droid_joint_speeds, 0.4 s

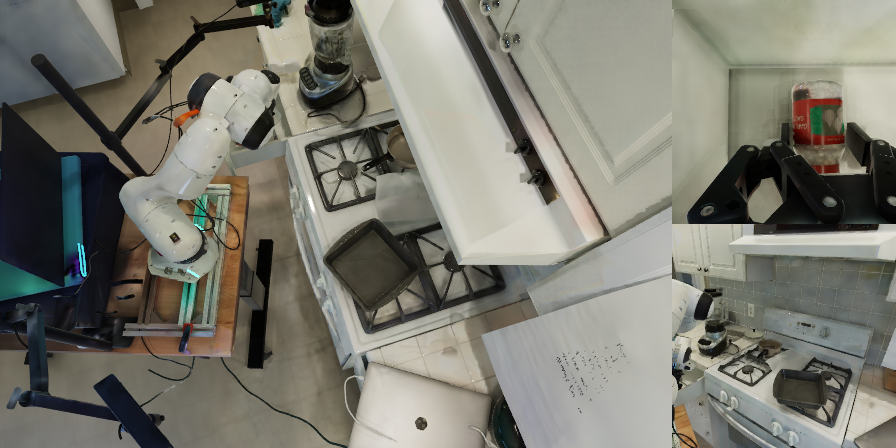R joints 44 53 27 -114 -8 145 53, 88 502 -153, -40 -13 -91, -32 95 0, 52. Camera 457 -399 1404, -1 34 -94, 100 2 0

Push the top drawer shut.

[-0.02, -0.08, 0.03, -0.05, 0.02, -0.03, 0.01, 0.27]
